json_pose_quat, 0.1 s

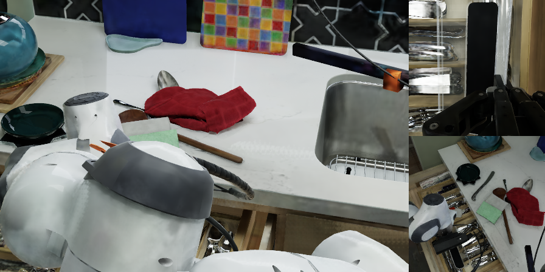R 470 -128 -88, -18 -1 -98, -23 97 4, 4. Camera -64 534 749, 42 -72 -55, -86 -50 0
{"arm": {"position": [0.470, -0.128, -0.088], "rotation": [0.089, 0.119, -0.989, -0.008], "gripper": 0.004}}

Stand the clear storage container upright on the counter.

{"arm": {"position": [0.469, -0.129, -0.087], "rotation": [0.093, 0.119, -0.989, -0.007], "gripper": 0.000}}
